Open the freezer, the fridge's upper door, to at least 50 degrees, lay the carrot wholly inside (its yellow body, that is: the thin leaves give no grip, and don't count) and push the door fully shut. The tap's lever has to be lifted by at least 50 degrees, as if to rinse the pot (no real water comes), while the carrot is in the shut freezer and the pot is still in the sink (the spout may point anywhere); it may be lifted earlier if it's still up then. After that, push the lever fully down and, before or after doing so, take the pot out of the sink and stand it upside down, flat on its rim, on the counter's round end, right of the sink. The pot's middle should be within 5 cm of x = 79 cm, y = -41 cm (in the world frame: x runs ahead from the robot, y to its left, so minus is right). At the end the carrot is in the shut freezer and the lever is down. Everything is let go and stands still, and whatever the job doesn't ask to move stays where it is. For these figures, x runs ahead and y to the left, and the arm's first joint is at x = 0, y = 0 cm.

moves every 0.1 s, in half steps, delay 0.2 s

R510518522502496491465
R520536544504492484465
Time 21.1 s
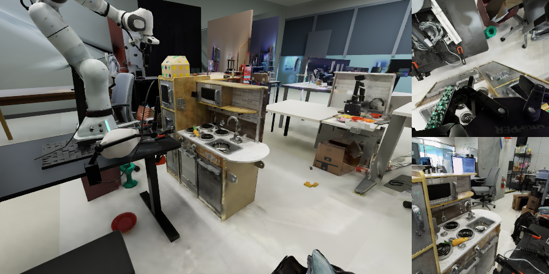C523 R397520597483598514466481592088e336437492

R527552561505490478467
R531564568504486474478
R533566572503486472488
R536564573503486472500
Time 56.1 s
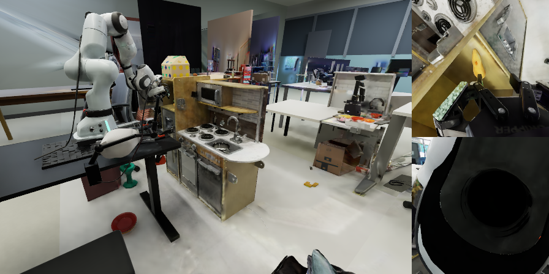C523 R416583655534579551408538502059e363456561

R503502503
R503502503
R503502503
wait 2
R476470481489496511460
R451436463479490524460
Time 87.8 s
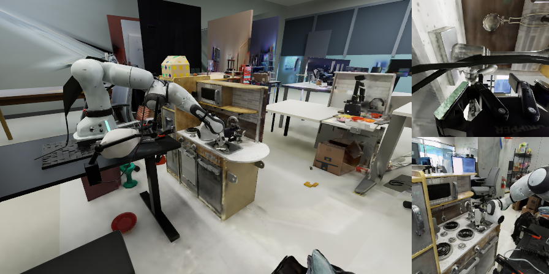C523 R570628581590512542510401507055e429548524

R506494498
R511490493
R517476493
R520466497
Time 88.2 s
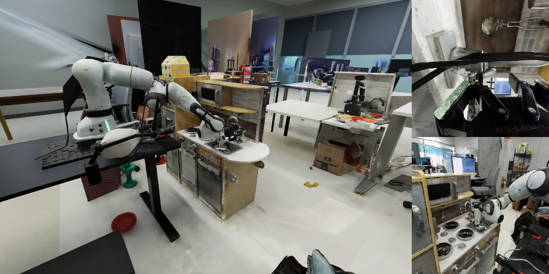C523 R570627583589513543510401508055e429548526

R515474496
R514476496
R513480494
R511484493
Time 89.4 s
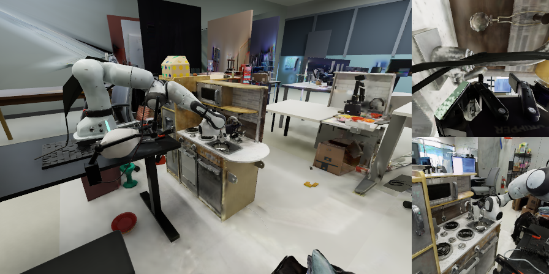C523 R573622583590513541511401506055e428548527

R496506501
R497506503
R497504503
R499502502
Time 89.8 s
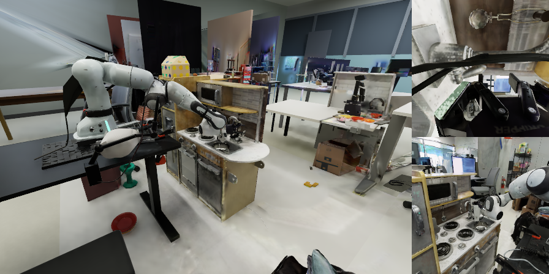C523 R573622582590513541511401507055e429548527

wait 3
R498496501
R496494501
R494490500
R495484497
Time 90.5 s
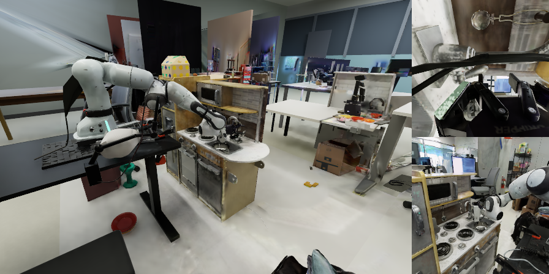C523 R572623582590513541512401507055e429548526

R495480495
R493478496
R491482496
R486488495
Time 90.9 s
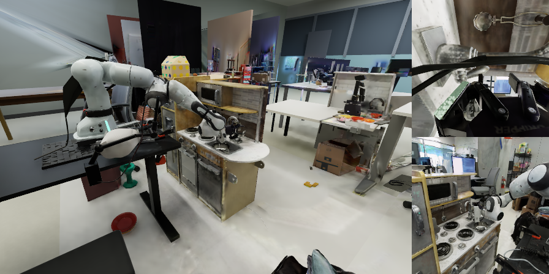C523 R572623582590513542511401508055e431544524

R486492495
R484494494
R486498493
R486502493e511484470
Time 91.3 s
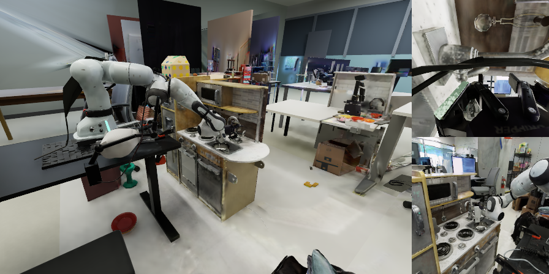C523 R570623582590514542511401508055e433540521

R488504493e507490473
R488504493
R493500496
R493502498
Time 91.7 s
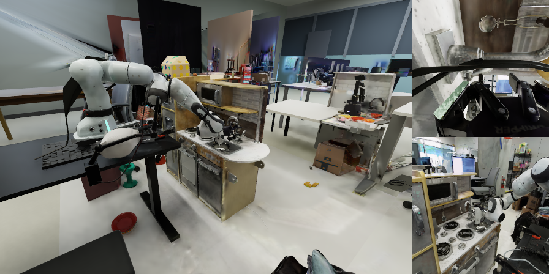C523 R568625581590515541513401508055e434539519

R494502500503500495500
R493502498503500495500
R495502497503500495500
R497502497503502495500
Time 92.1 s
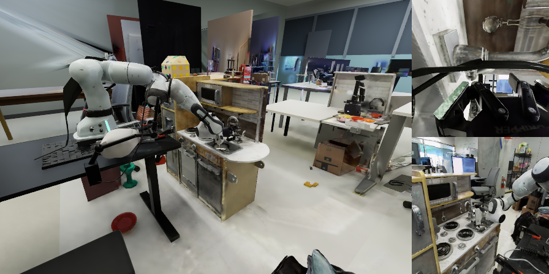C523 R567627580590515541513401508055e434539518

R497500497505502495500
R498500499505502495500
R499498498503502495500
R501496498503502495500
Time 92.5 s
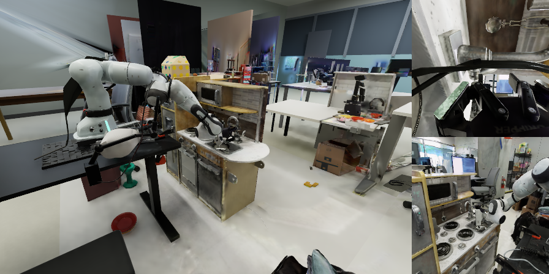C523 R566629580590515542513401508055e434540518

R503492497503502495500
R503492497503502495500
R503492497503502495500
R503492497503502495500
R501494498
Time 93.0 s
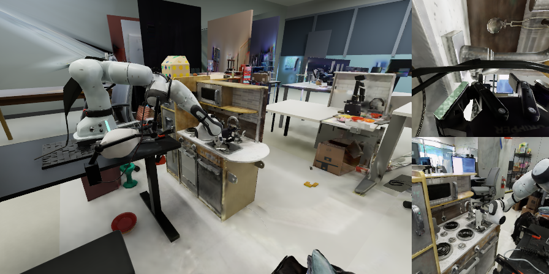C523 R565629580590515541513401508055e434540518

R499496498
hold
hold
R501500502
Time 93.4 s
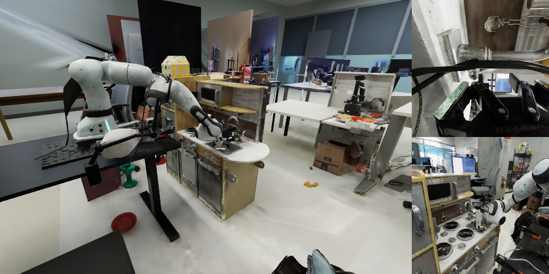C523 R566628580590513541511401507055e434540517

R503502503
R505502503
R507504504
R509504504
R511504503
R512504505
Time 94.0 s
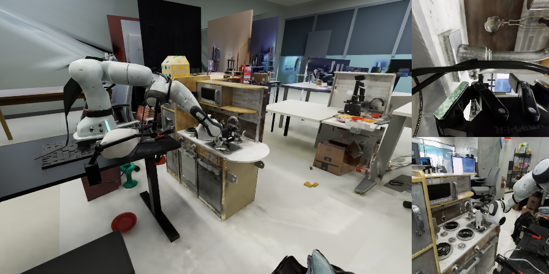C523 R566628580590513541511401507055e434541517

R510504508
R510504508
R508504508
R508504506
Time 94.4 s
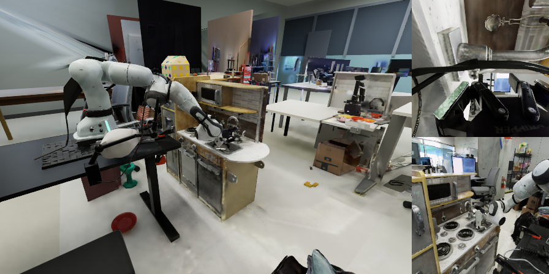C523 R566628580591512541510401507055e433542518

R508504506
R509502504
R513496501
R500500500
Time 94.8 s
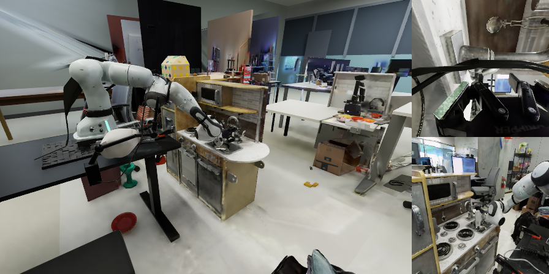C523 R566629581590513541511401507055e433543519

R500500500
hold
hold
R502494501
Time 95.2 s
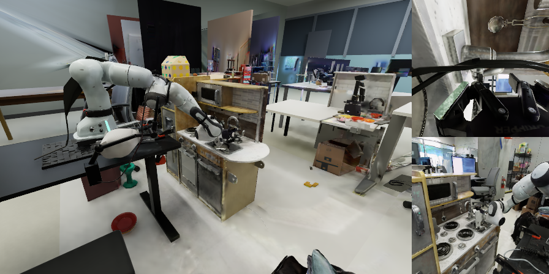C523 R566630580590514541512401507055e432544519

R504492501
R511478501
R517466502501500496500
R524454504
R531442506
R532434510
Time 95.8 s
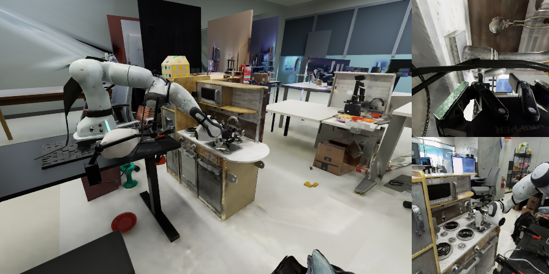C523 R566631580590514541512401507055e432544519

R528436511
R519458508
R511476501
R503490497
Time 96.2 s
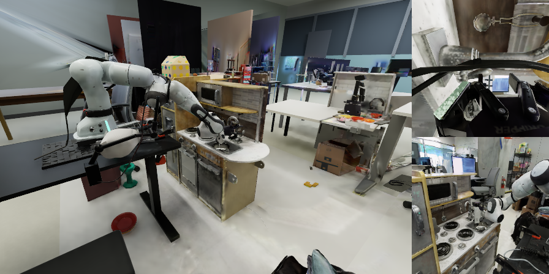C523 R570622582591510541509401506055e433542520

R501496496
R501498496
R501498496
R501496496
R501496496
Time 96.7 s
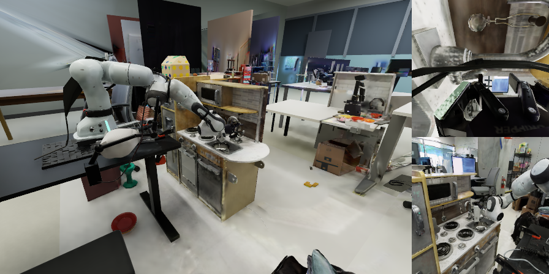C523 R571621582591511541509401506055e433541520

R501496496
R499500496
R499502496
R497504497
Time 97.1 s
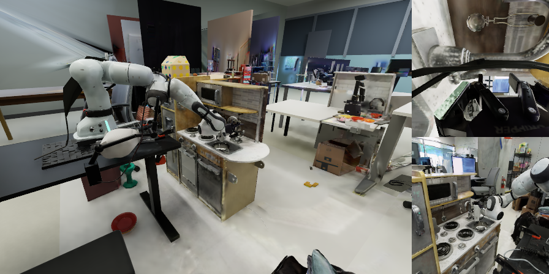C523 R571620582590511541510401506055e433540520

R498504499
hold
hold
hold
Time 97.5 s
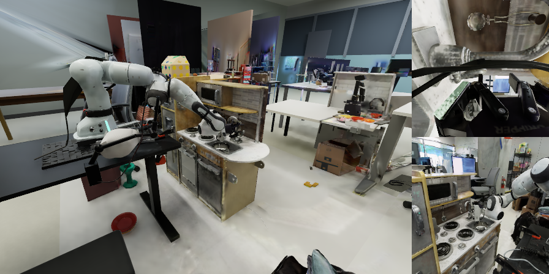C523 R571620582590512541510401506055e433540520

hold
hold
hold
hold
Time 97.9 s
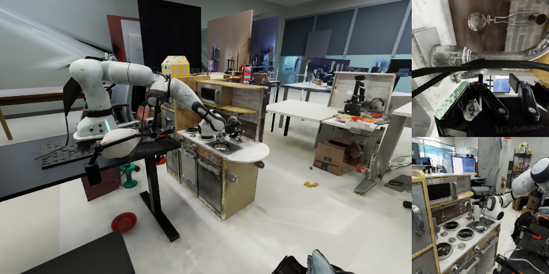C523 R571620582590512541511401506055e433540520

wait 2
R494504500e504496491
R486510495e505494474
R482510494e507492465
R488504493e508494469
R493496498
R499490502
R500486506498498494500
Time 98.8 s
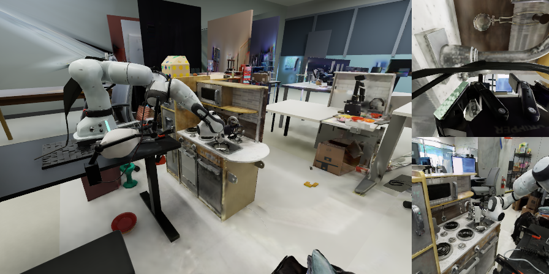C523 R569623581590514540513401506055e434539518

R500486508498498494500
R502488506498498494500
R501492502
R502496499
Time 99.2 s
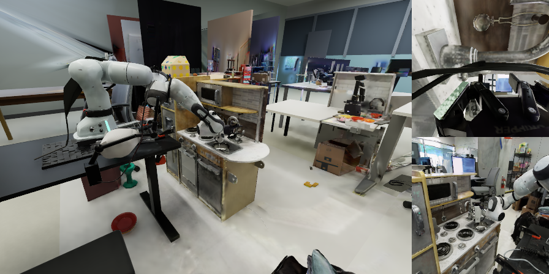C523 R569622581590514541513401506055e434539517

hold
hold
hold
hold
